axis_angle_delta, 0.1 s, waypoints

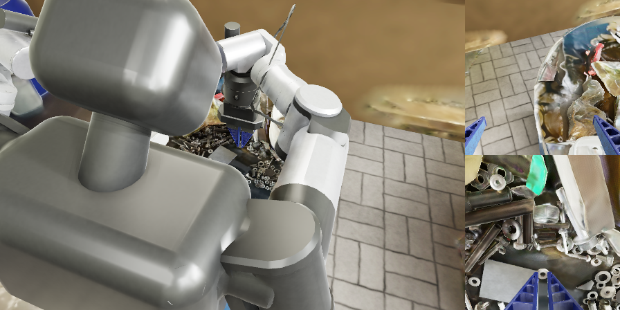R 437 -18 35, 0 0 -100, 2 -100 0, 11. L 438 317 201, 78 -22 -58, -25 -97 3, 103. Camera -172 -220 773, 59 22 -78, 35 -94 0

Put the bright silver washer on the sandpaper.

right position: -1.3 1.1 0.0; rotation: 0.00 -0.01 1.00 6.4; gripper: 0.0
